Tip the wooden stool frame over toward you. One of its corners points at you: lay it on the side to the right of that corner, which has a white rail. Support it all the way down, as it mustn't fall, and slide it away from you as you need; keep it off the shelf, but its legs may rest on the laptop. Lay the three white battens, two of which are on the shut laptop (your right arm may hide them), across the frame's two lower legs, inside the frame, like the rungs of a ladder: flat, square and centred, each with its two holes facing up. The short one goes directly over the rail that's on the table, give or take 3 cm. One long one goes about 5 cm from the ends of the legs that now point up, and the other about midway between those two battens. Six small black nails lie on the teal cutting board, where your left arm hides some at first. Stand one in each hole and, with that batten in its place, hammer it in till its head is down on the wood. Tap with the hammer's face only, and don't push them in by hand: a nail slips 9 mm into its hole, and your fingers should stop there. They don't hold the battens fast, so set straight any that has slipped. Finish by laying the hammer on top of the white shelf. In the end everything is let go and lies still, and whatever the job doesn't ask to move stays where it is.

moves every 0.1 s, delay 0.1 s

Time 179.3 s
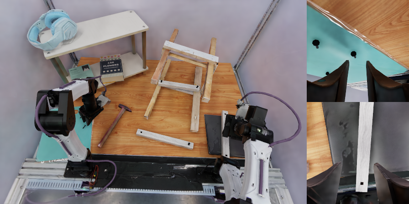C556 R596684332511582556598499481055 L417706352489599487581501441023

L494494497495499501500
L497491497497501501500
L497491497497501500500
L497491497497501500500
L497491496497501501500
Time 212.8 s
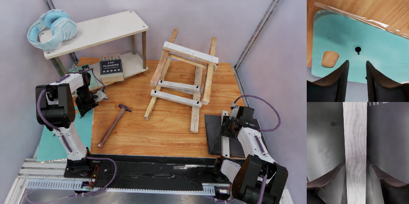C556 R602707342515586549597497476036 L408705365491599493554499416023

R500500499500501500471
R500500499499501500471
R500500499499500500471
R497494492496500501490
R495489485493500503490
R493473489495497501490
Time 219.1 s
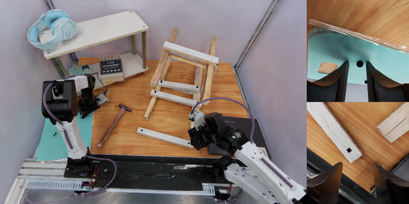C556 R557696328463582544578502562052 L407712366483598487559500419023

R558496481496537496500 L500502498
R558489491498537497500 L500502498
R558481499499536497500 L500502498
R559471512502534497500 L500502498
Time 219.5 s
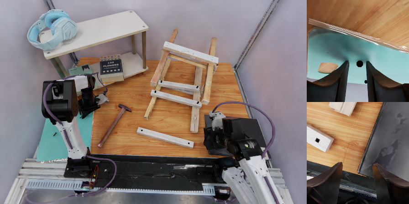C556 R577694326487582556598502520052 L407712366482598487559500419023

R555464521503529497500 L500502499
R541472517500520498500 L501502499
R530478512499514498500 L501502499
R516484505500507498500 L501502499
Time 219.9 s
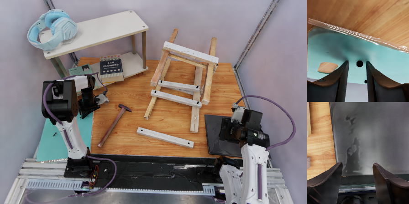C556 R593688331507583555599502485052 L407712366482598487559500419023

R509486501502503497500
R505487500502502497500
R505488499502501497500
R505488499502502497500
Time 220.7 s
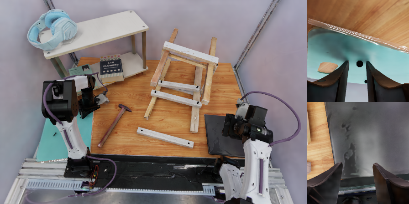C556 R595684333510581558598501482052 L407712366482598487559500419023

R501502495
R501502496
R500501498
hold
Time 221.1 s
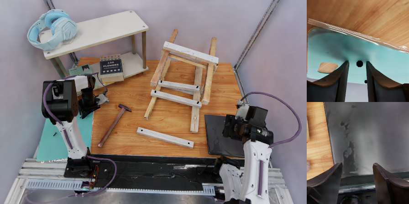C556 R596684332510582557598500482052 L407712366482598487559500419023

hold
hold
hold
L500501499499500500477
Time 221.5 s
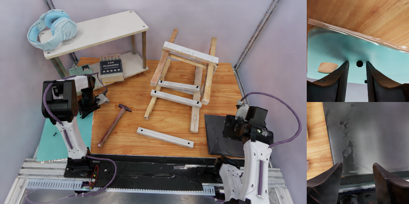C556 R596684332511582556598500482052 L407712366482598487559500419023

L500501499499500500477
L500501500500500500486
L500500503501500499493
L500500503501500499493
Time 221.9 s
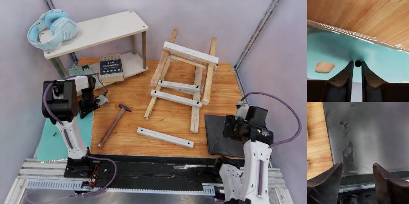C556 R596684332511582556598500482052 L407712364482597485559498419008

L500500503501500499493
L501496505503500499493
L500492506505500500493
L501483502503500499493
L502474497500500499493
L520466504507500494493
L538457512514499489493
L563448526527501485493
L583443536535503482493
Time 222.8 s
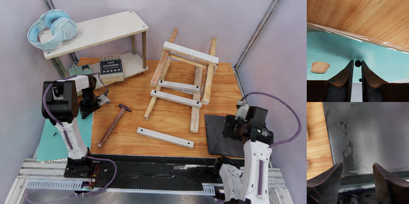C556 R596684332511582556598500482052 L412709364487598486559496419008

L593446531536505479493
L595453522532505476493
L594461512528505474493
L595463509526505473493
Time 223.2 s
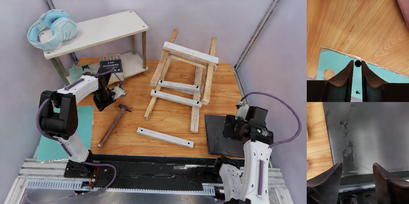C556 R596684332511582556598500482052 L438698369504599514551510415008

L597464505525505471493
L599463503525504469493
L598464501524503467493
L598463500524503466493
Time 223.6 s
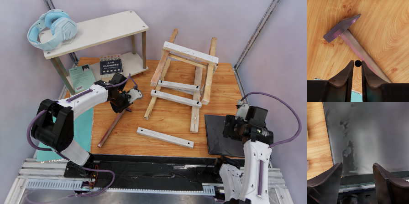C556 R596684332511582556598500482052 L466696366526592528545513412008

L599461495522503465493
L601459490520504463493
L599457485517503462493
L595455482516502461493
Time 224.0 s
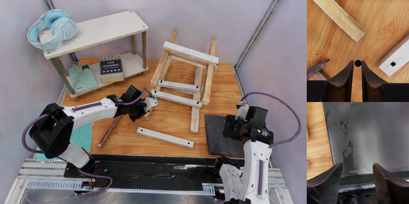C556 R596684332511582556598500482052 L492697357549580534541513410008

L592454477513501461493
L590455472511501461493
L587462466507502464493
L583468461504502466493
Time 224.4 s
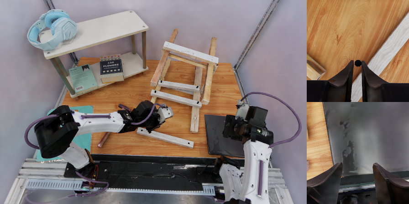C556 R596684332511582556598500482052 L517695344570563533536508407008

L574471461502503470493
L566471463501503472493
L551472474502503478493
L540475482503503482493
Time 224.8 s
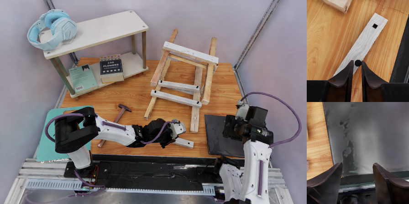C556 R596684332511582556598500482052 L535700328581553525528501404008

L528471494503501485493
L522466502504499486493
L518462506504498486493
L517462506504498487493
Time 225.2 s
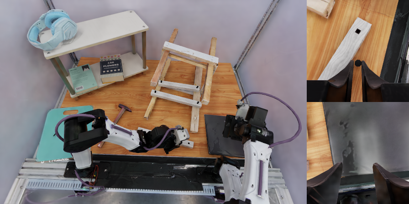C556 R596684332511582556598500482052 L539703323583551521525499403008

L517464506503498488493
L516464506503498488493
L515466505503498489493
L514468504503499490493
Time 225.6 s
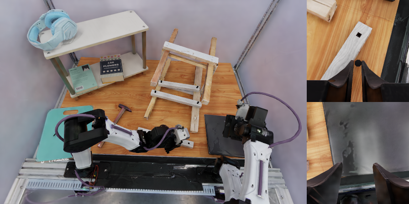C556 R596684332511582556598500482052 L540701324585548523526499403008

L511472503502499492493
L507479502502500494493
L503489501501500497493
hold
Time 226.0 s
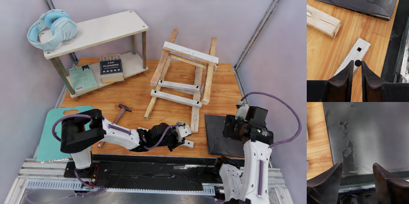C556 R596684332511582556598500482052 L544693325588540525527500404008

L498505500
L498506500
L498506500
L498506499
L498506499
L498506500
L498505500
L498505500
L498505499
L499504500
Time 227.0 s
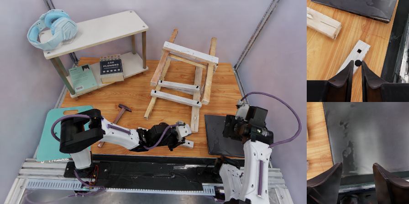C556 R596684332511582556598500482052 L544693325589539525527500404008

L499504500
L499503500
L500503500
L500503500
L499503500
L499502500
L500502500
L500502500
L500502500
L500502500
hold
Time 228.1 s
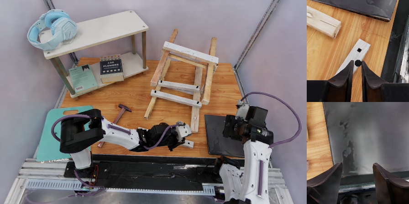C556 R596684332511582556598500482052 L543693325588540525527500404008

hold
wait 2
L511502503
L520503505
L521502506500500499493
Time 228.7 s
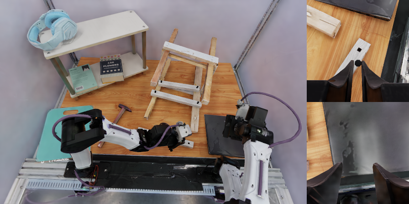C556 R596684332511582556598500482052 L544694325588541525527500404008

L521500506
L517499505501500497493
L518498505501500496492
L515497504502500496493
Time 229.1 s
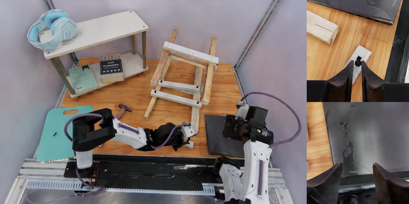C556 R596684332511582556598500482052 L549698326587542524527500404008

L512495503502500496493
L510493503502500495493
L509494502502500495493
L508496502502500495493
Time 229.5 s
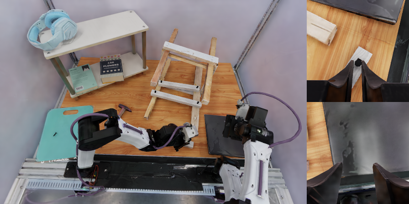C556 R596684332511582556598500482052 L551700327587543524527500404008

L508498502502500495493
L507496501502500495493
L506495501501500495493
L505492501501500496493
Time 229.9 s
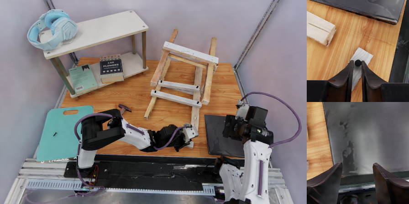C556 R596684332511582556598500482052 L552702327587542524527500404008

L504493501501500496492
L503494501501500497493
L503493501501500497493
L503495500
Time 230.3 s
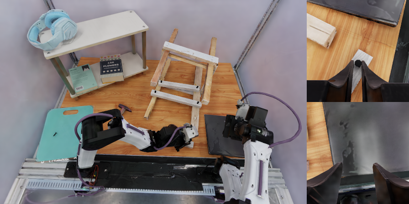C556 R596684332511582556598500482052 L552701327588541525527500404008

L502496500
L501497500
hold
hold
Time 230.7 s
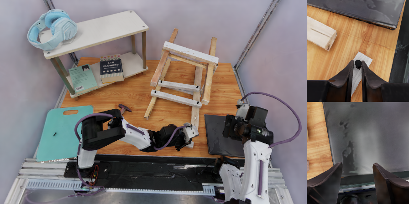C556 R596684332511582556598500482052 L553700327589539525527500404008

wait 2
L499503499
L499506499500500501493
L499506499
L498510499500500503493
L497513499499500503492
